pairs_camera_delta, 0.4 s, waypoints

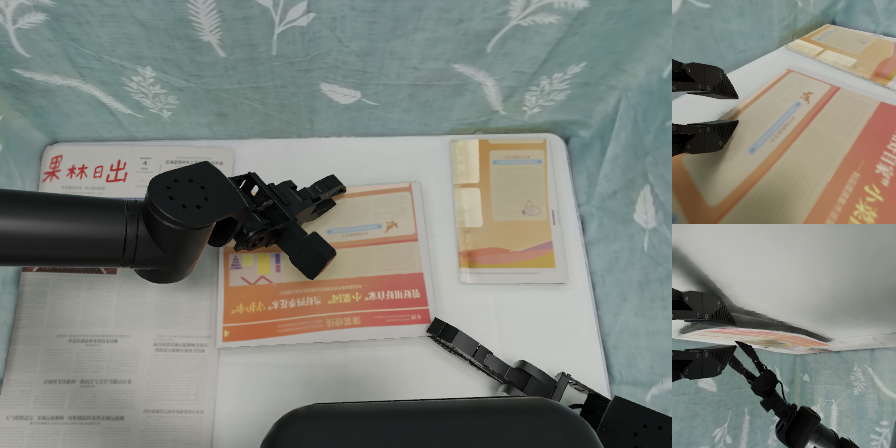R 160 168 697, -80 -49 35, -16 -39 -91, 26. L -6 -52 779, 50 -25 83, -54 66 52, 29. Camera 761, 0 -28 -96

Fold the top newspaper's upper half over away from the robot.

R: position x=-7 y=-10 z=-6 rotation rx=+2.3 ry=-2.4 rz=+0.6 grip=-1 | L: position x=+1 y=+3 z=+1 rotation rx=-0.7 ry=-0.1 rz=+0.2 grip=+1
